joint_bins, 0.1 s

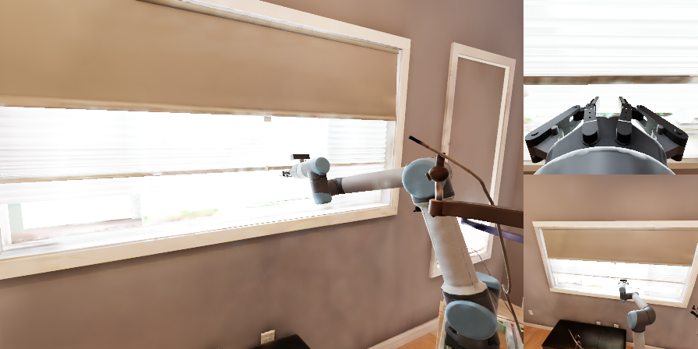R joints -185 -69 84 -178 -111 6, 781 -30 519, 86 -45 -26, -46 -89 0, 40. Camera 71 1122 698, 59 -79 -13, -80 -60 1

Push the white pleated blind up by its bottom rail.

131 121 137 126 125 129 239
